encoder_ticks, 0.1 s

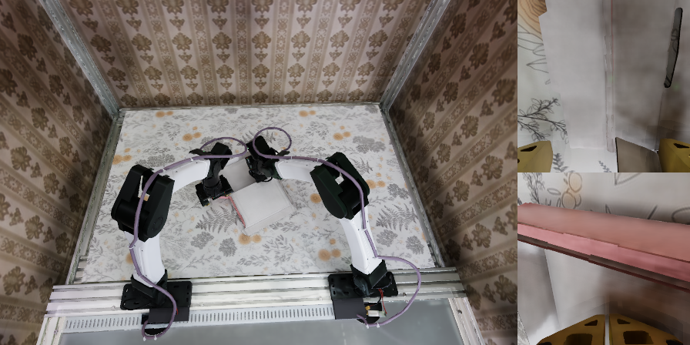R joints 37 127 83 -11 5 100, 437 9 14, 51 28 -81, -74 -34 -58, 0. L joints -28 110 70 -47 0 -54, 308 140 21, 3 -3 -100, 43 -90 4, 56. Camera -146 25 935, 52 -3 -86, -5 -100 1
2473,3492,2996,1925,2108,3181,0,1730,3299,2850,1510,2052,1438,56

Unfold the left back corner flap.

2475,3498,2978,1889,2111,3182,0,1729,3289,2847,1467,2047,1436,56
